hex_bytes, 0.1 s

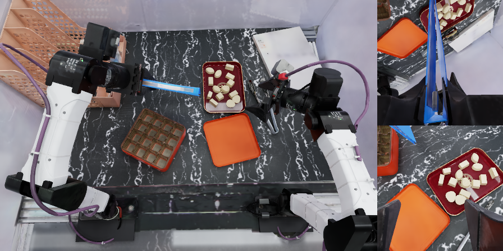R 201 658 333, -80 35 49, 53 0 85, 86. L -108 586 333, 34 86 37, 19 -45 87, 17. Camera 894, 0 94 34, 100 1 0

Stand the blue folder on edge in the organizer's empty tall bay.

71F88582D73877A8851088917E47DD7D98F5869FFF
